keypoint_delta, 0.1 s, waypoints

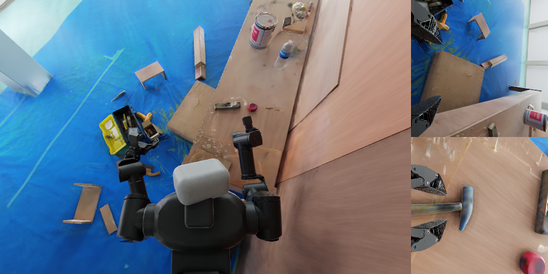R 248 1235 476, -8 94 33, 97 0 25, 44. L -353 1152 468, 23 56 79, 96 -2 -27, 92. Camera 1294, 0 93 37, 100 0 0

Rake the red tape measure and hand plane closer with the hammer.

R509496466495486533486487530
